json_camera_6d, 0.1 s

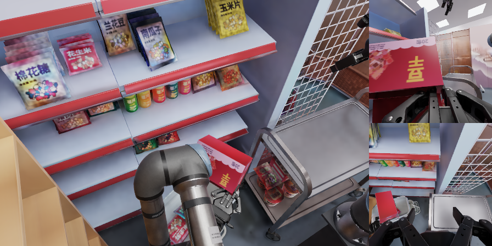R 498 -182 838, -24 18 96, 89 -35 29, 88. L 200 249 1036, 57 -71 41, 82 49 -30, 14. Camera 1024, 1 -61 -79
{"right": {"position": [0.498, -0.182, 0.838], "rotation": [-0.387, -0.919, 0.075, 0.891, -0.352, 0.285], "gripper": 0.088}, "left": {"position": [0.200, 0.249, 1.036], "rotation": [-0.013, -0.506, -0.862, 0.820, 0.488, -0.299], "gripper": 0.014}}

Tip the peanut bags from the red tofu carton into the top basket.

{"right": {"position": [0.498, -0.182, 0.838], "rotation": [-0.387, -0.919, 0.075, 0.891, -0.352, 0.285], "gripper": 0.088}, "left": {"position": [0.192, 0.229, 1.027], "rotation": [-0.163, -0.560, -0.813, 0.831, 0.366, -0.419], "gripper": 0.000}}
